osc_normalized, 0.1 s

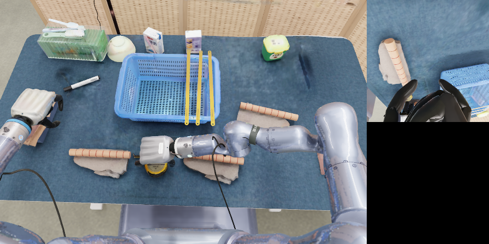R 276 99 31, -36 0 -93, -1 100 0, 89, tips -37 79 129, -49 152 135, -46 76 90, -56 72 72, -63 75 50. L 386 385 160, 12 -43 -89, 98 -10 18, 32, tips 22 94 113, 47 121 135, 39 78 83, 46 78 64, 56 80 46. Camera 18 2 826, 46 1 -89, 0 -100 -2

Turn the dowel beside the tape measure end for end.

[-0.002, 0.001, 0.001, 0.003, 0.000, 0.003, -0.98, 0.000, 0.000, 0.000, 0.000, 0.000, 0.000, 0.000, 0.000, 0.000, 0.000, 0.000, 0.000, 0.000, 0.000, 0.000, 0.000, 0.000, 0.000, 0.000, 0.000, 0.000, 0.26, 0.000, 0.000, 0.000, 0.000, 0.000, 0.000, 0.000, 0.000, 0.000, 0.000, 0.000, 0.000, 0.000, 0.000, 0.000]
